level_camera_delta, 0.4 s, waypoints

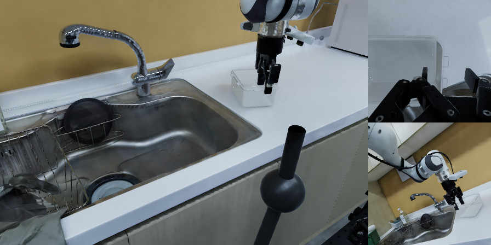R 254 385 833, 2 100 -1, 11 -1 -99, 64. Camera 759, 0 53 85, 100 0 0

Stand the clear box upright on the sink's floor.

R495504508501499503501
